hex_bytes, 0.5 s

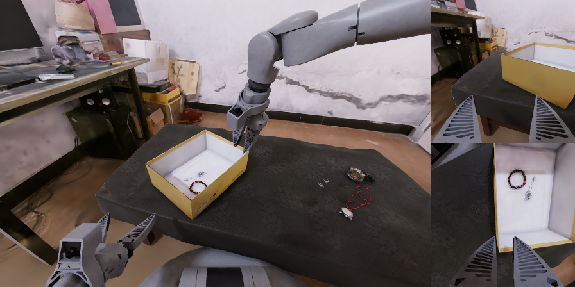R 95 378 510, -7 97 21, -72 -20 66, 33. L -241 464 281, -1 41 91, 100 2 0, 119. Base. Camera 538, 0 58 81, 100 0 0

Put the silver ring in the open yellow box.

5D854C83B86C80A7F5B8A80080080080080080001C800800800
